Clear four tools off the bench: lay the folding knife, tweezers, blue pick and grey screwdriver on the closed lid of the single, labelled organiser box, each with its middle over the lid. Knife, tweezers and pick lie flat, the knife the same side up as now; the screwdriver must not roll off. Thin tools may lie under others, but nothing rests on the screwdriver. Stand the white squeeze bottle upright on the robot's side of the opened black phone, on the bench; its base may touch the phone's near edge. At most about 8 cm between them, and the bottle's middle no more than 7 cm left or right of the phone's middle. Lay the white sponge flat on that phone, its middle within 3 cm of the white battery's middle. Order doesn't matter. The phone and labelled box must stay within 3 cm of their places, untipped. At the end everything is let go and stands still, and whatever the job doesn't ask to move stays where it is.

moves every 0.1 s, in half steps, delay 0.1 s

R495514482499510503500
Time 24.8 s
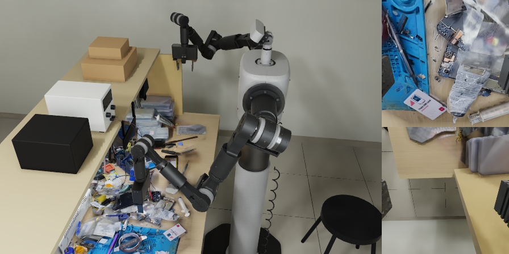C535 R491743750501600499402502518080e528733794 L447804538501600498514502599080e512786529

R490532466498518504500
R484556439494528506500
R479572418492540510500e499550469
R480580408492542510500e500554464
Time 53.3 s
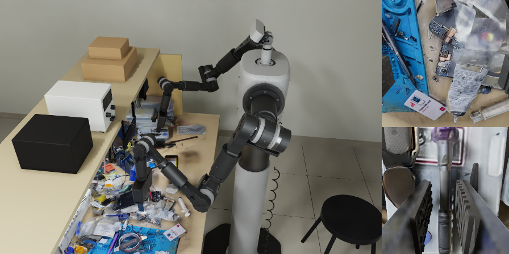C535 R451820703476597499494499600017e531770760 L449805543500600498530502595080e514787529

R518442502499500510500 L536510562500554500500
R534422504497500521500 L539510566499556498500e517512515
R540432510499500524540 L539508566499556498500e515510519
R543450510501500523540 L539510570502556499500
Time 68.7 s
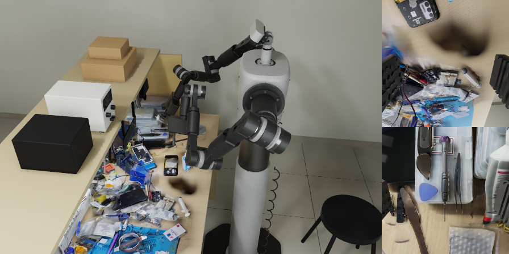C535 R461800704456590497494500600079e535764776 L486787620489594467595500468068e505769575

done
